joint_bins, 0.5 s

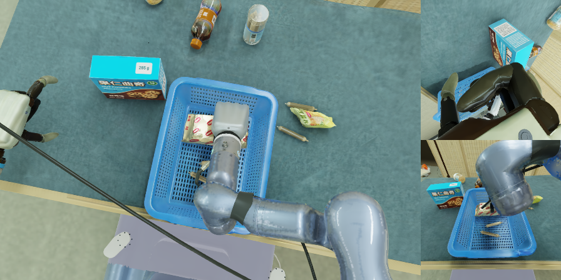R joints 85 -110 28 -77 17 75 -72, 424 11 54, -14 45 -88, 99 8 -11, 56, tips -33 93 120, -48 138 136, -43 83 84, -52 90 63, -65 85 49. L joints -8 -71 -4 -94 87 83 10, 360 367 181, 46 -52 -72, 86 4 52, 106, tips 14 67 141, 28 160 148, 27 82 90, 50 87 92, 55 81 62. Camera 223 10 805, 22 2 -97, 21 -98 3

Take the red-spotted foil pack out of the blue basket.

136 145 139 127 160 120 109 105 128 128 128 128 128 128 128 128 128 128 128 128 128 128 128 128 128 128 128 128 128 128 255 128 128 128 128 128 128 128 128 128 128 128 128 128 128 128
